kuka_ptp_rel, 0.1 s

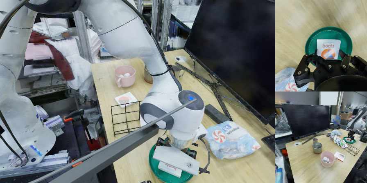R joints -10 33 -20 -124 27 152 -92, 465 -294 16, -1 2 -100, -64 77 2, 88. Camera 202 -527 667, 33 68 -66, 90 -43 0

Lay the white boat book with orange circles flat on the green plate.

PTP_REL {A1 0.34, A2 -0.77, A3 -0.45, A4 -0.31, A5 -0.43, A6 -0.55, A7 0.31}
